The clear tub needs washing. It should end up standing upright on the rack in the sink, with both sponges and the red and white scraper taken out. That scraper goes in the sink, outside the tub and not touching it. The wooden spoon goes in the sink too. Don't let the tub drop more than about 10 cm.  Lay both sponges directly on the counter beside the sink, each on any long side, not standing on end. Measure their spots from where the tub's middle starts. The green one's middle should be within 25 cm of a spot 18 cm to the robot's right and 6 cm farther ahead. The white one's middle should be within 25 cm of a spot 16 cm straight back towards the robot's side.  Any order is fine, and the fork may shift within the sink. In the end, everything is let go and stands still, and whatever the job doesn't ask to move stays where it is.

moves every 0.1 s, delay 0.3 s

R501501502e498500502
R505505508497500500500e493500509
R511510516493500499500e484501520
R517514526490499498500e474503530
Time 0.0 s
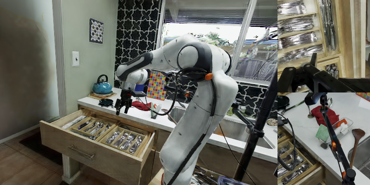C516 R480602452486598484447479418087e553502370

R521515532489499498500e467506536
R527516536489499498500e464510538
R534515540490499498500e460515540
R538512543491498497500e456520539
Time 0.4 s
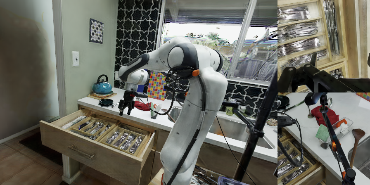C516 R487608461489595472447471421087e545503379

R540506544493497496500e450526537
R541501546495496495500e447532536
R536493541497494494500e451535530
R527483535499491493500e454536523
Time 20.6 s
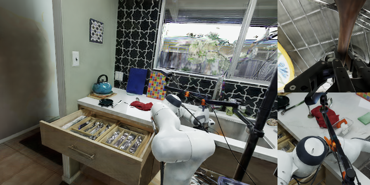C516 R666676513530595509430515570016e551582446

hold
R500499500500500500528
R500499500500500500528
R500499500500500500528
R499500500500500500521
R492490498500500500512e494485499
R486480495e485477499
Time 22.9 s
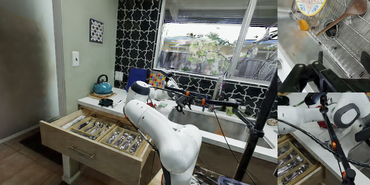C516 R613609522566575499428564474069e500562425

R444476503479483501511
R443478499480482502506
R443483491483481505507
R442486485484480508500
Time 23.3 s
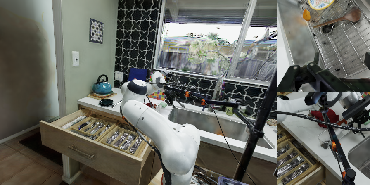C516 R589598526570571494441552438080e495558419

R446492480486480511500
R451497477488481512500
R460505479491484511500
R467509482493486510500
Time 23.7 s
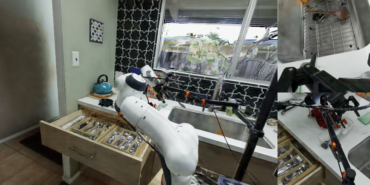C516 R564592522563578496459529413087e491549409

R479509489495490507500
R485509493497493506500
R494506498498497503500
R498503500
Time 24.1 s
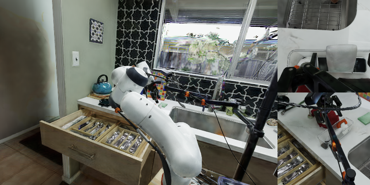C516 R549594514552586499475514404087e490541399

R502501501
hold
hold
hold
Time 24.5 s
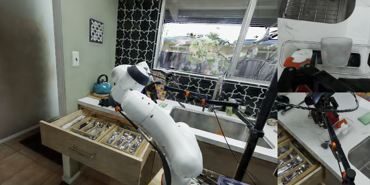C516 R548596514549587499477512403087e490539397

hold
hold
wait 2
R506509501500501500500
R511517502500502500500
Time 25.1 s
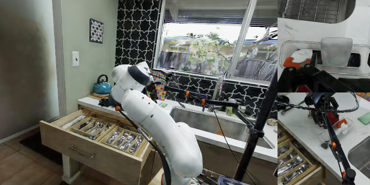C516 R548596514549587499477511403087e490539398

R515523503
R513521503
R509517500
R507515499
R504508500
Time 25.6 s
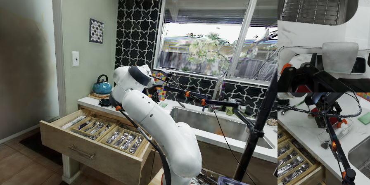C516 R553604515549587498475511404087e491540400

R502503501
R501500501501500500460
R501500500501500500460
R501501499500500500460
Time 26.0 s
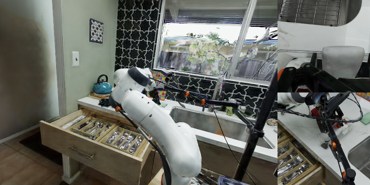C516 R555607515549587498476511404087e490541400

R500500499500500500460
R500500499500500500460
R500500499500500500460
R500500499500500500460
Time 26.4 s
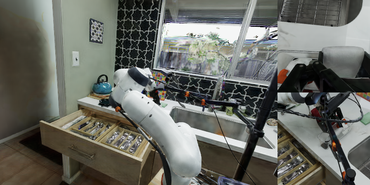C516 R555607515549587498476512404064e490541400

R500500500500500500460
hold
hold
R501486500
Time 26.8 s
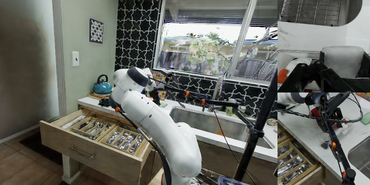C516 R555607515549587498476512404064e490541400

R502473500
R501461499
R500460498
R501472499500502499490
R501483499501504499490
R502495502505511497490
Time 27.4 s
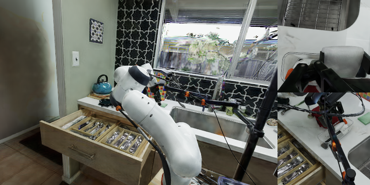C516 R555594514549587499476512404064e491539400

R503497503509518495490
R504498507511522494490
R505498509513523494490
R508496511514523494490
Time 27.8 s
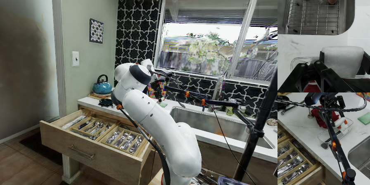C516 R556590514552585497462520410064e491540401

R509496511514523494490
R509498511514523494490
R511499512514523494490
R514500510514523494490
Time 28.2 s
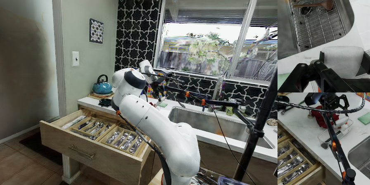C516 R559589518558581495437541434064e490548406

R514500509514523494490
R514502507515523494490
R513504505515523494490
R513506500515523494490
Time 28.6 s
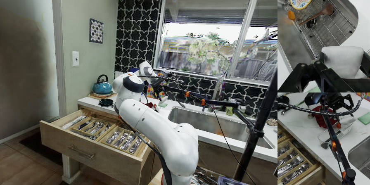C516 R565589522563577491425558469064e491556413

R513508498514523494490
R513510494514523494490
R512511491515523494490
R511513486515523494490
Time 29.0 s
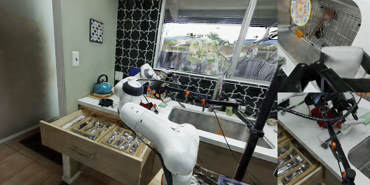C516 R570592522566574486427567510064e493563418

R509515482515523494490
R506517478515523494490
R505518476516522494490e488508488
R503520472516522495490e484504483
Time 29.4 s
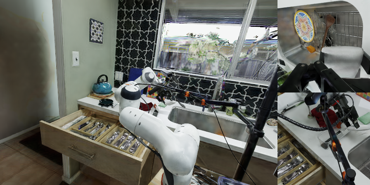C516 R575598516566572478443567548064e491569419

R501521469516521495490
R499521468517522495490
R498522468518521495490e482505476
R496522467518521497490e482497472
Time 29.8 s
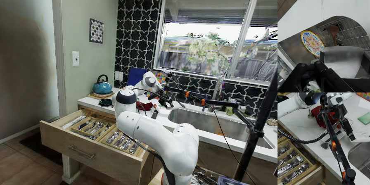C516 R576606505563573473469556577064e486574414

R494520467518520498490
R494517472519520499490
R495517476519519499490e487494473
R496513482518516500490e490485476
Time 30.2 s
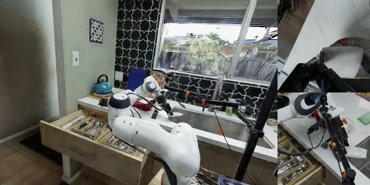C516 R575613493560576473496536593064e480576405

R495508487516514502490
R497503494512511502490
R501504498509508501490
R502510501505504500490e500488496
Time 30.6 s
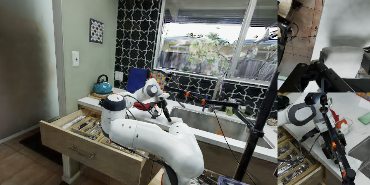C516 R572619484552583481524508597064e475575395

R501515499e500485495
R499512499
R501503499
hold
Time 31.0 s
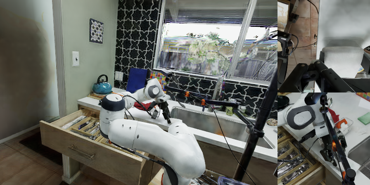C516 R572623483550585484530500595064e475573393

hold
hold
hold
hold
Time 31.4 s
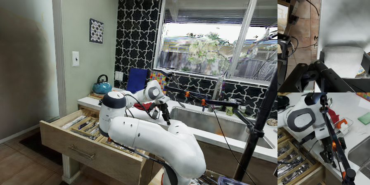C516 R572623483550585484531500595064e475571392

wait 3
R499500500500500500520
R499499500500500500520
R499499500500500500520
R499499500500500501515e502490499
R494490502500500501506e502487498
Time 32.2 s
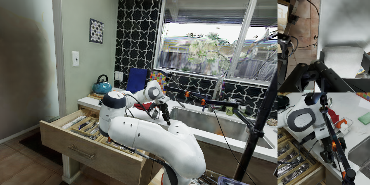C516 R572623483551585484531500595069e475570392

R489481504
R487480503502498500500
R489487501504496500500
R484488503511490501500
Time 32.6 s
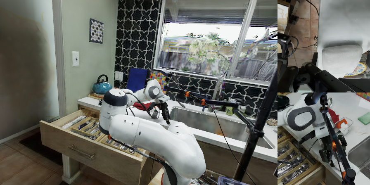C516 R570620484550585484530500595084e475567390

R476484507517485502500
R460478512520480504491
R451476517519477505491
R449478529516475506485
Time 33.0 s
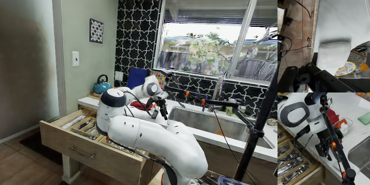C516 R563613488549587503518487597084e473565381

R451481535512474506492
R458487542506472504484
R461491545502471501491
R471497546497472499484
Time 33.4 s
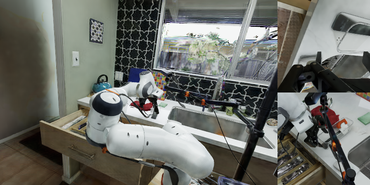C516 R544605496537586535489466593070e472561365

R479501545493473497492
R489504539488473496485
R494505534484474495493
R501506524481476494486
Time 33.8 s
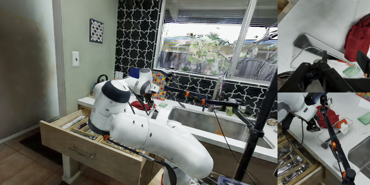C516 R528602516517587546448468579048e477550373

R506506519479477493493
R513506508477479493494
R517503503476481493500
R520501496479484495500
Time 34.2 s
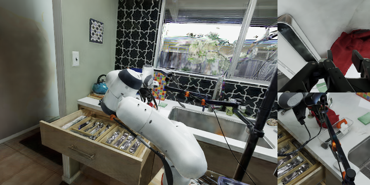C516 R528604526511596527420492559033e486542392

R520500493483487496500
R517501491488490498500
R513500492491493499500
R506501495495496499500
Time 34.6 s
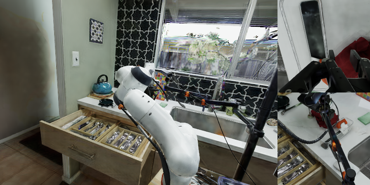C516 R536605525515599501408514537034e495541407

R502501498
R497501500
R499501499
hold
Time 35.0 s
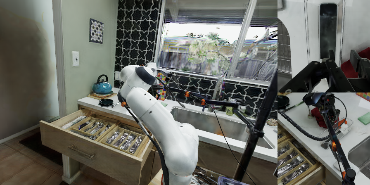C516 R540605523517598495406518530034e498540411

hold
hold
hold
hold
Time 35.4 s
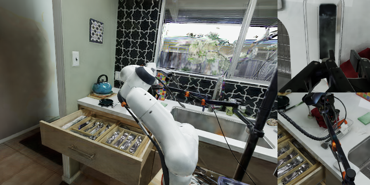C516 R540605523517598494406518530034e498541410

hold
R501510500
R503520499
R504527499501500500492
R504526500501500501492
R502520499501500501489
R502516500
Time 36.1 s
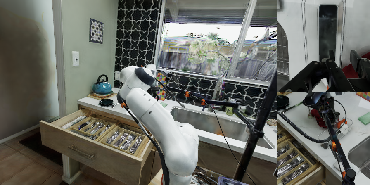C516 R541612522517598494406519529032e497542411

R501509501
R500504501
R500500500500500500479
R500501500500500501479
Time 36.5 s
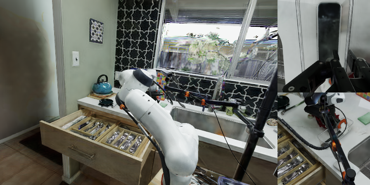C516 R542618522517598494406518530021e496544411

R500501500500500501481
R500501501501500500490
hold
hold
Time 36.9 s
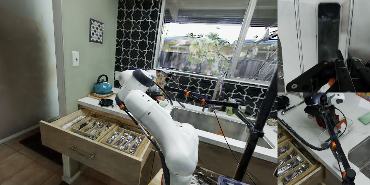C516 R542618522517598494406518529003e496544411

hold
hold
hold
R500491500
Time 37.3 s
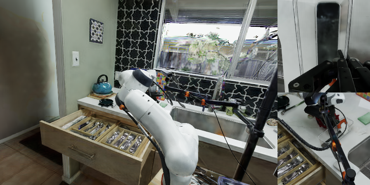C516 R542618522517598495406518530003e495544410

R500482500
R501480500502503495497
R502485499503506490497
R509489501506509481497
R517487503509511476497
R526482505510512475497
R529481505510513477497
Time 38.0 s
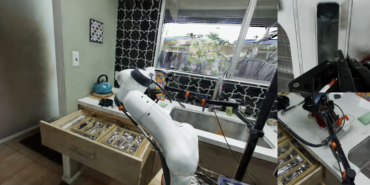C516 R543612523530595498412528539003e492547408

R535479507511513477497
R536478508511513476497
R537478507511513476497
R538479507512513477497
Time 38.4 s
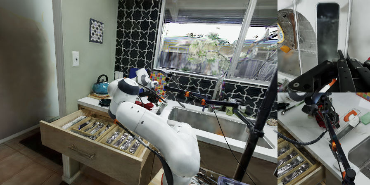C516 R555605525561579504435547560003e485561407

R540478508513512478497
R541477507514512478497
R541477507515512479497e512518517
R541478507515512480497e515512519
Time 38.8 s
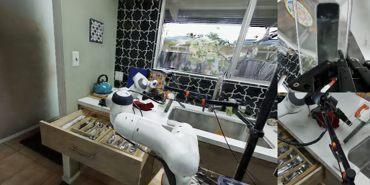C516 R571597527584554502465551579003e484576411

R534481506514510484497
R528483505512509487497
R519489503508506490497e511502512
R513491502506505493497e507491508
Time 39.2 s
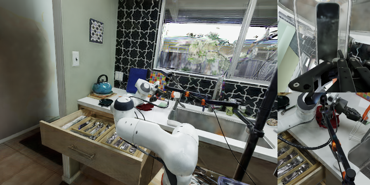C516 R588588530595530496492537593003e489585417

R504493501503502497497
R500495501
hold
hold
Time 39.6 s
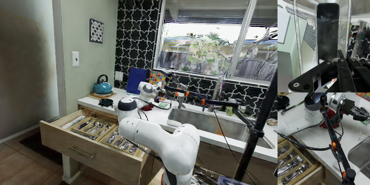C516 R594585530598520492502528596003e492586421

R501498500
R501497500
R500498500
hold
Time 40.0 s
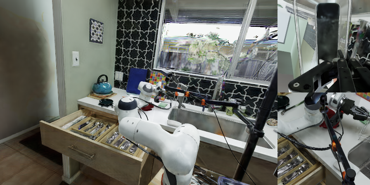C516 R594585531598520492502529596003e492586421

hold
hold
hold
R502502499500500501497e500499500
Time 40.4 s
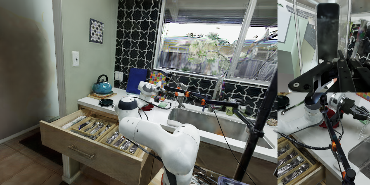C516 R593585531598520492502529596003e493586422

R505506498498500503497e502499502
R510513496495501506497e503498504
R515520494492501509497e506498506
R518526493490501512497e508497507
R520530492489500514497e509497508
R521534490488500516497e510497509
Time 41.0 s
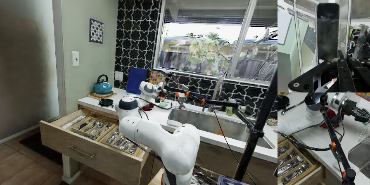C516 R597590529596526489501536593003e494585423

R521538489487499518497e511496509
R520540488487498521497e512496510
R518541489488496522497e513496510
R516542489488494523497e513496510
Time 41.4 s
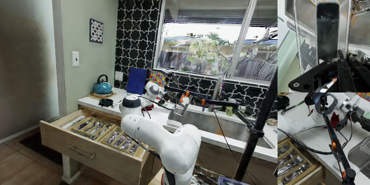C516 R606604524588544482492551585003e498584427

R514543490489492523497e513496510
R512542490490491524497e514496510
R510539492492490524497e515495510
R507537494494489523497e515495509
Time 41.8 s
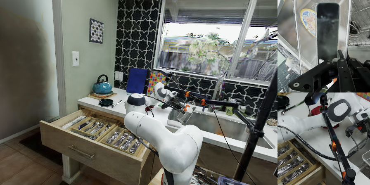C516 R613622519571567478467560573003e504582431

R504535497496488522497e514496508
R502532498498488521497e513497507
R501528499500488519497e513496507
R500523501501488517497e512496506
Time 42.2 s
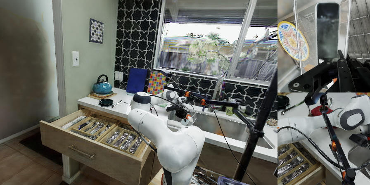C516 R617637516549585479438551560003e510580435

R499520502502489516497e511496505
R498516503503490514497e510497505
R500513504504491511497e509497504
R499510504504492508497e506498502
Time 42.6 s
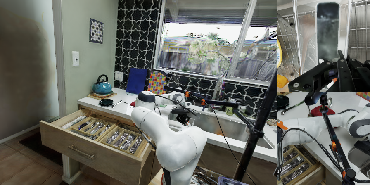C516 R617648516529595485418532547003e515579438

R497507503503494506497e503498501
R498504502502497504497e502499501
Re502499501
hold
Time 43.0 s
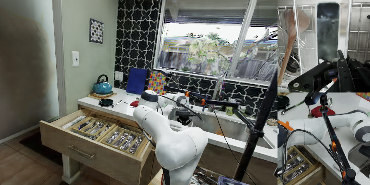C516 R617652517518598492410520539003e519578439

R498500501
hold
hold
hold
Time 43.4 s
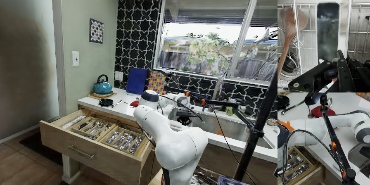C516 R617652517516598493409518538003e519578439

R500512500
R500525500
R502534500
R503533501e505503502
R501523502e506494502
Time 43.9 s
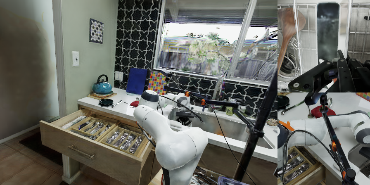C516 R616657517515599493409517538003e519579439

R501515503
R502511501
R502515500
R502510501e503498501
